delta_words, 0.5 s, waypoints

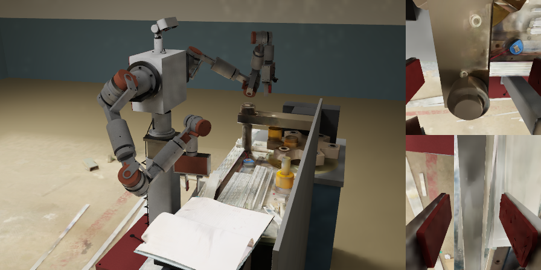R -44 792 1511, 1 100 1, 97 -1 -25, 39. L 358 529 2139, 2 100 -3, -34 -2 -94, 84. Camera 902, 0 34 94, 100 0 0

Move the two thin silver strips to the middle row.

R left 2 down 55 away 1 ccw 1 close 1 L right 0 tipaway 0
